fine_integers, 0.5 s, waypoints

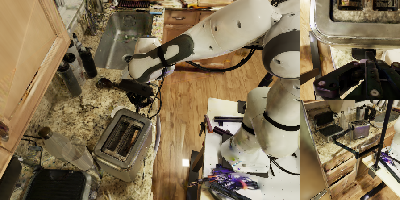R 491 -40 182, 5 40 -92, 99 -17 -2, 0. Camera 328 399 934, 13 -56 -82, -97 -23 0
49060,-4033,18182,-21664,-18174,-4381,0

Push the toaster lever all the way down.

48909,-3851,17317,-21801,-18335,-4418,0
